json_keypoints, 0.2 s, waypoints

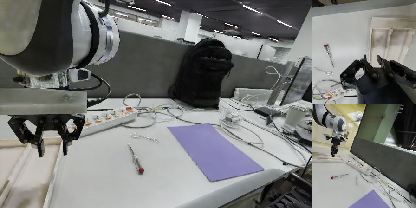R 435 363 83, -1 -2 -100, 11 99 -2, 45. Camera 77 324 361, 80 -48 -36, -45 -88 18
{"arm": {"points": [435.5, 365.0, 202.9, 431.1, 331.0, 83.5, 438.1, 395.2, 82.4]}}

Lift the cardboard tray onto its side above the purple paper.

{"arm": {"points": [428.9, 367.4, 163.1, 424.9, 334.9, 43.3, 432.1, 398.7, 43.0]}}
